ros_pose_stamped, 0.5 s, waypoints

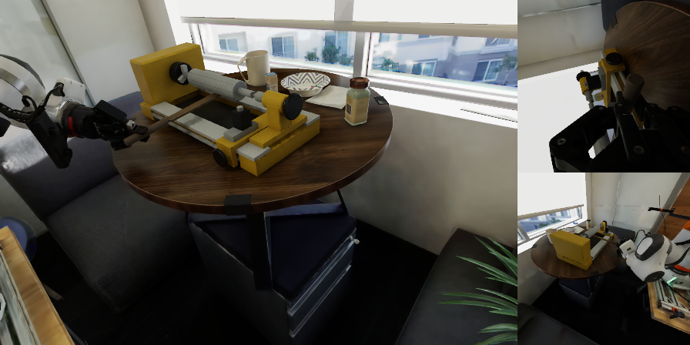R 433 15 76, 50 -84 -22, 6 28 -96, 20. Camera 218 -588 370, 54 59 -60, 67 -73 -11
pose: {position: {x: 0.4325, y: 0.0147, z: 0.0757}, orientation: {x: -0.134, y: 0.769, z: -0.583, w: 0.227}}
gripper: {position: 0.0198}

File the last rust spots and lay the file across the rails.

pose: {position: {x: 0.4975, y: 0.0138, z: 0.0677}, orientation: {x: -0.151, y: 0.768, z: -0.588, w: 0.204}}
gripper: {position: 0.0000}
